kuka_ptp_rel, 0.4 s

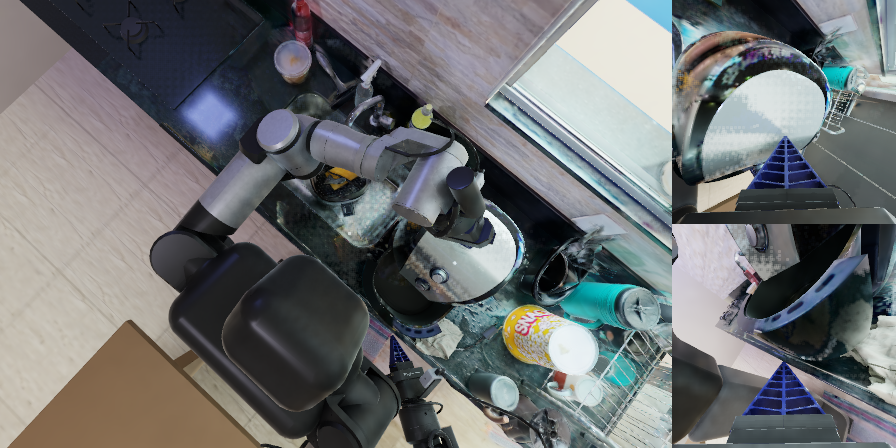R joints 46 -18 -46 -124 -116 93 -139, 115 -265 264, 56 73 -39, 46 -66 -59, 0. L joints -106 26 -48 -77 91 77 -7, 384 -200 483, 18 -59 -79, 27 -74 61, 0. Camera 161 -4 1153, 10 7 -99, 66 -75 1

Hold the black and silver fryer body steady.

R: PTP_REL {A1 4.79, A2 3.23, A3 7.15, A4 -9.61, A5 3.71, A6 -6.89, A7 1.20}
L: PTP_REL {A1 0.86, A2 0.20, A3 -0.40, A4 -1.03, A5 -0.47, A6 -0.67, A7 -0.28}
